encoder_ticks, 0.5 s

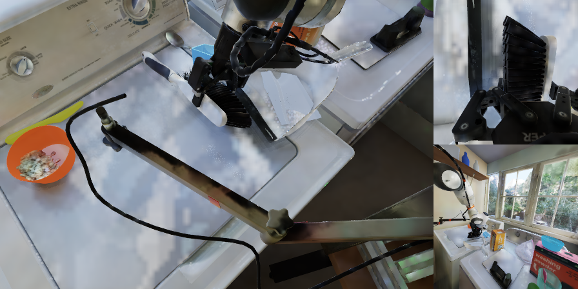R joints 18 29 26 -117 31 147 -3, 477 -409 38, 45 23 -86, 84 22 49, 71. Camera 566 -62 533, -13 -44 -89, -96 28 0
2249,2378,2340,721,2404,3715,2011,71

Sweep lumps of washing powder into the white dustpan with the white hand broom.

2232,2370,2356,700,2402,3734,1992,32
